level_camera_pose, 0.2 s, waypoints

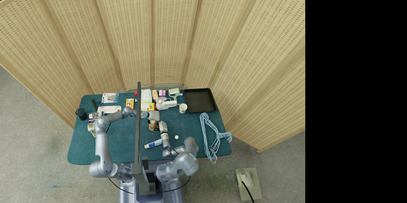R -22 1306 591, -92 21 33, 33 0 94, 49, tips -12 91 133, -20 134 150, -25 79 87, -35 84 69, -49 88 54. L -13 1233 587, -4 100 -1, 98 5 18, 56, tips -13 78 141, -4 124 160, 12 71 99, 28 78 86, 43 81 74. Camera 1384, -1 84 54, 100 2 0
R495827398408521533533500594049t500500500i500500500m500500500r500500500l500500500 L497808397496600499598505518056t500500500i500500500m500500500r500500500l500500500

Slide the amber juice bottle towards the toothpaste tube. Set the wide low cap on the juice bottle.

R495827398408521533533500594000 L495807399495600500590505543063t500501499i500499500
